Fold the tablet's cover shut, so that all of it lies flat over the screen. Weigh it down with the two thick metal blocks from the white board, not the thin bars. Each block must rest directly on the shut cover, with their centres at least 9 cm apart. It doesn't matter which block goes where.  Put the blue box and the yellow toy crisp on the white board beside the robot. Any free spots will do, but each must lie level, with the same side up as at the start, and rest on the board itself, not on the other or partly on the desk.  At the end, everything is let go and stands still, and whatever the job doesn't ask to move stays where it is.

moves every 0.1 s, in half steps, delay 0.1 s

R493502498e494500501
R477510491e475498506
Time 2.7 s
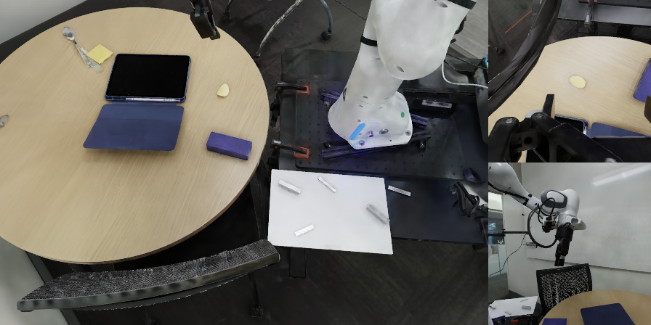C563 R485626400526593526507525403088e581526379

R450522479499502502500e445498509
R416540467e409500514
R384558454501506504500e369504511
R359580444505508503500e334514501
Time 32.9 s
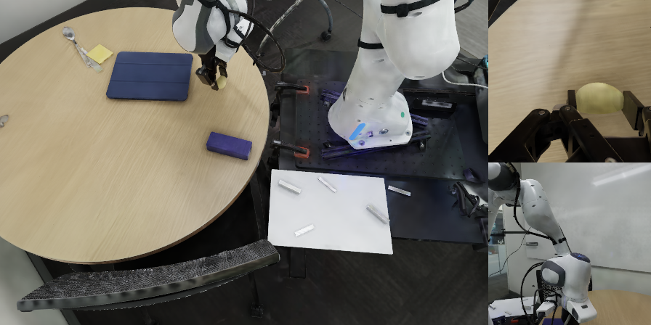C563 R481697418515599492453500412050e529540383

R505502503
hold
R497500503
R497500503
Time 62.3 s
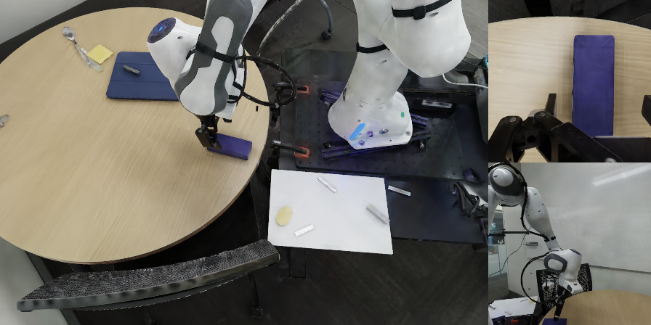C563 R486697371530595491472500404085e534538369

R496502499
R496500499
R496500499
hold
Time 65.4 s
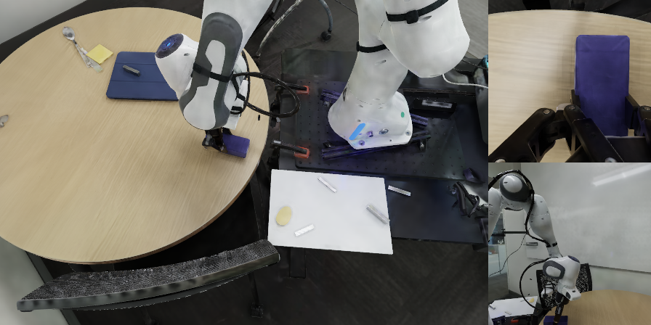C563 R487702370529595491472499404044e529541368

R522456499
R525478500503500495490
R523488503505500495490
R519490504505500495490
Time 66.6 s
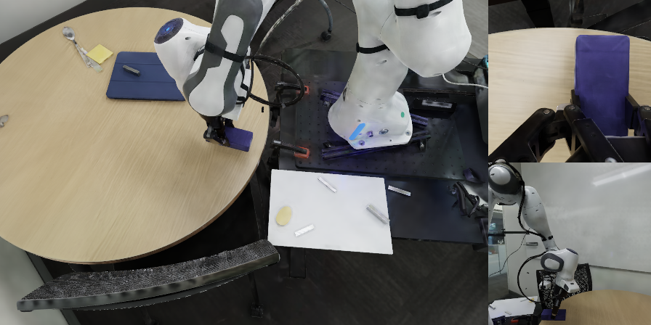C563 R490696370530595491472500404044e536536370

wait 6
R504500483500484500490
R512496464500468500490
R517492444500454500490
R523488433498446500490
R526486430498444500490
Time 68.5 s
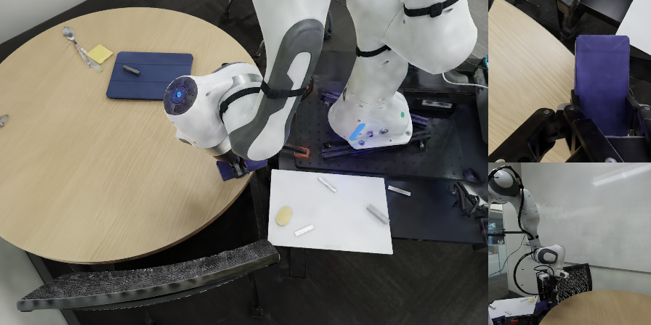C563 R500693346528595515544501410044e544534362

R544484446496444499490
R545484448496444499490
R547484449496444499490
R548486453498442499490
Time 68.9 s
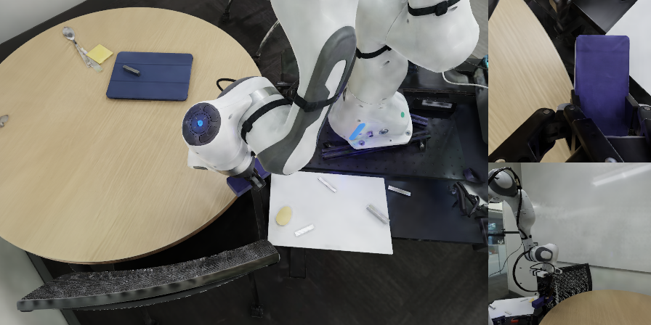C563 R505692339524595521564501423044e548533361

R551488455498442499490
R553488456498442499490
R553490456498442499490
R556490458496442499490
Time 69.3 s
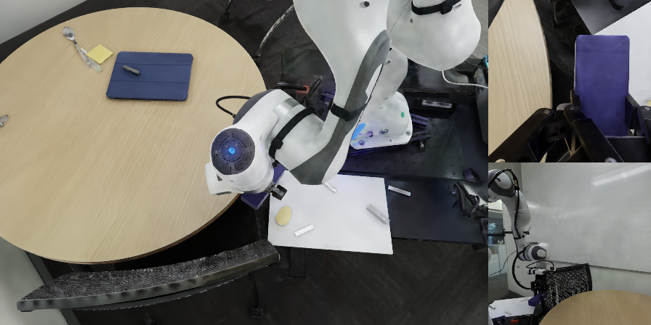C563 R512691332517595527583501444044e552532360

R556490460496442499490
R557490462496442499490
R557492463496442499490
R559492463494442499490
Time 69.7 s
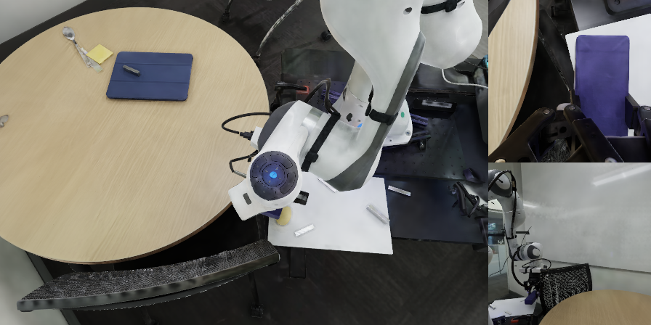C563 R520690327510594532595501469044e556531359

R559494465494442499490
R562494466494442499490
R562492468494442499490
R565492472495442497490
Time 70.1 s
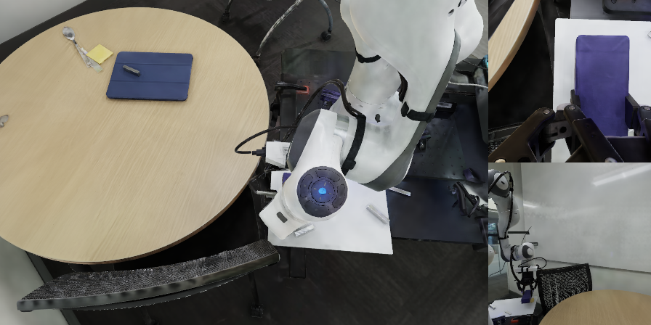C563 R529690322501594533600500496044e560530359

R566492474495442497490
R566492474495442497490
R564492476494440499490
R567494478493440498490
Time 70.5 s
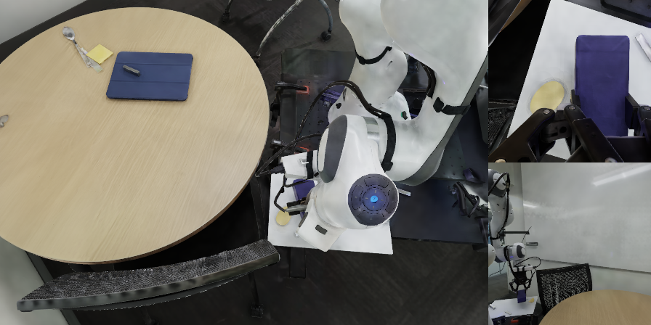C563 R538689319492594532597500524044e565530359

R567494480495440497490
R566504482495442497490
R562512483495444497490
R546514487495458497490
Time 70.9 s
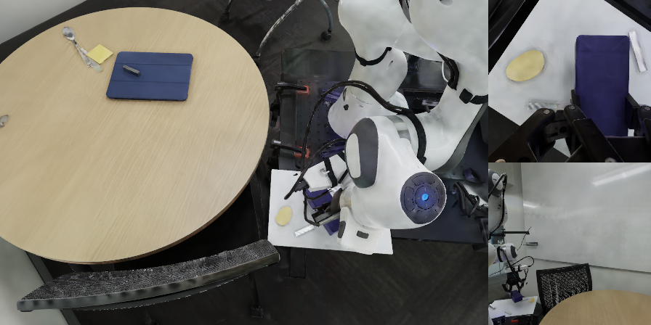C563 R548689317484594529587500550044e569529360

R535522490495474497490
R524530488497486497490
R522534488497494497490
R524538488
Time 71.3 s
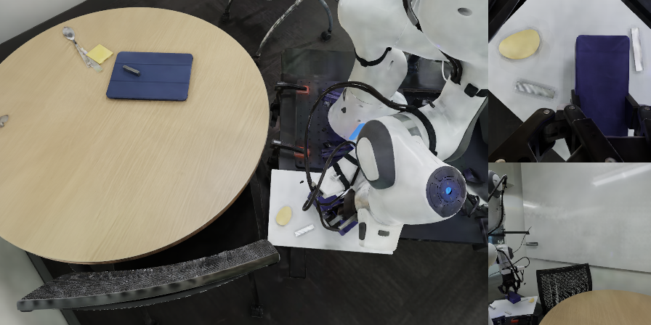C563 R551691317479594525579501562044e569529359

R523536484
R519534483
R514532480
R509530479
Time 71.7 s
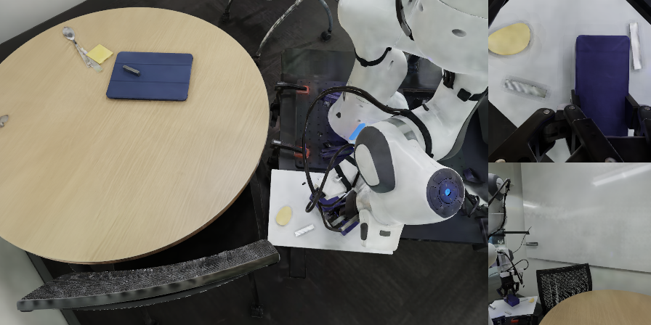C563 R553695318479594526578501562044e567531355

R509530479
R509524479
R510518481
R510514481
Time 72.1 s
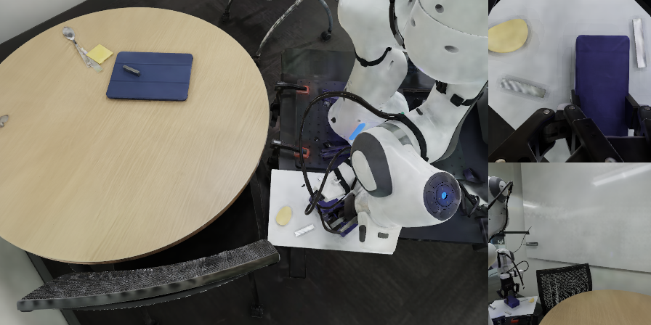C563 R553697318479594526578500562044e566532352

R508512482
R508510482
R508510482
R506508484
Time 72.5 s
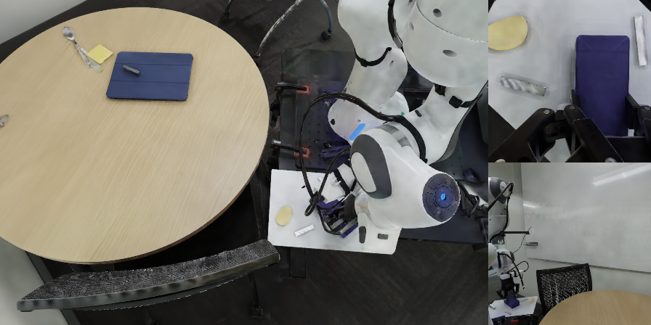C563 R554698317480595525578500562044e565533350

R506508490
R503504495
hold
hold
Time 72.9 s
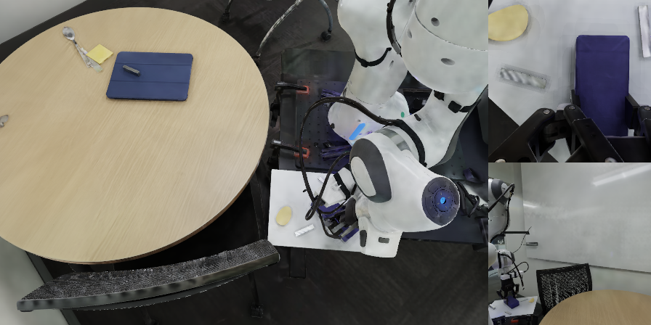C563 R555699315481595525578500562044e565533349

hold
hold
R500496500500500500539
R500496500500500500539
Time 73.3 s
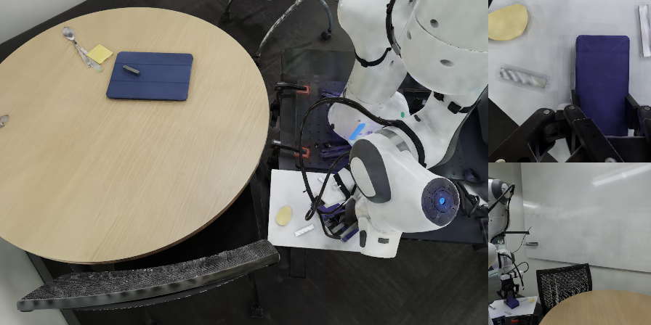C563 R555699315481595525578500562044e564533349

R500492500500500500539
R500490500500500500531
R500462500500500500523
R500436502500500500514
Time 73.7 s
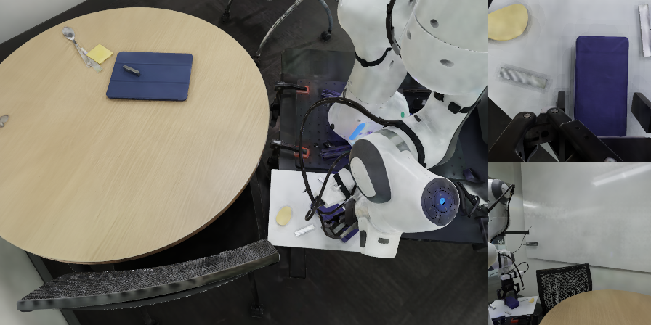C563 R555699315481595524578500562073e565533350

R513416503500496500494
R523404511498494500489
R545420518498488500472
R565442523498486500481
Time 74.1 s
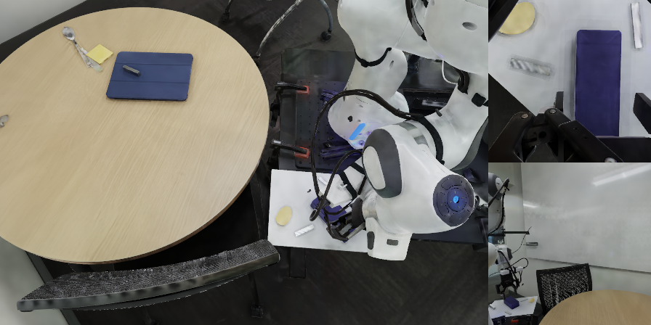C563 R558690312482596523578500563071e571529359

R580470526498484500474
R586492524500484498483
R581504521501486498492
R572510517499490496500
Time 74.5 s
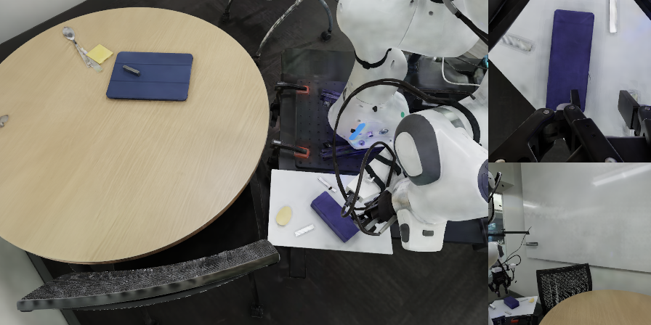C563 R568687313480596520573501569044e577527366

R561510512499494496500
R542510512
R538510511
R535512510501500498500
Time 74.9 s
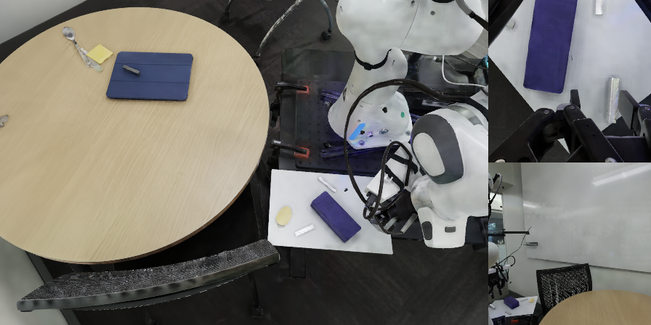C563 R576688313480596517569501572044e579528366

R535512510
R535512508
R532510507
R530510505501500498500
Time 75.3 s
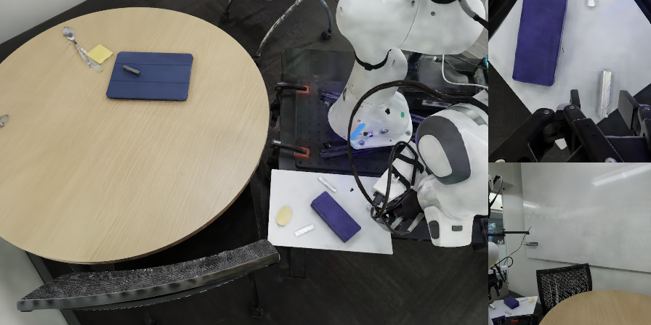C563 R580689314480596517568501573044e579528364

R530508503
R527508502
R521506501
R517506502
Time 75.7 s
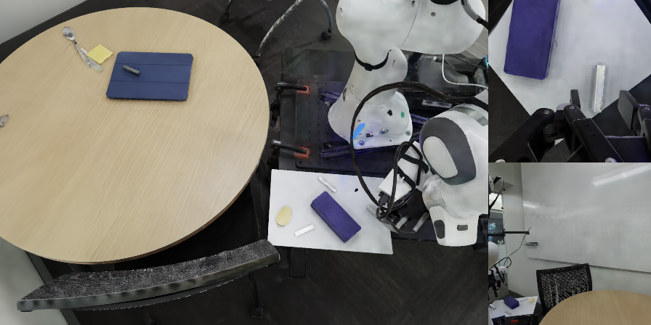C563 R582689314480597517568501573044e580528364

R513504503
R511504502
R511504502
R511502502
R509502502
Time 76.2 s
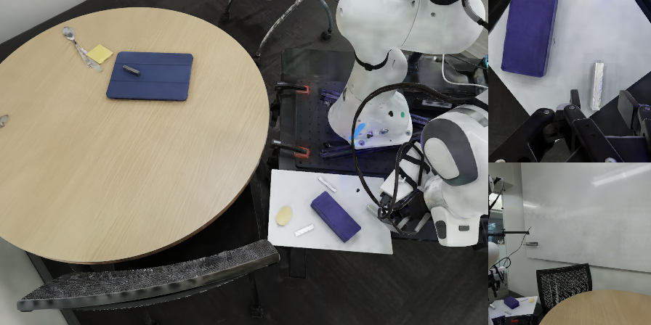C563 R583690314480597517568501573044e580528363

R507502502
hold
hold
hold
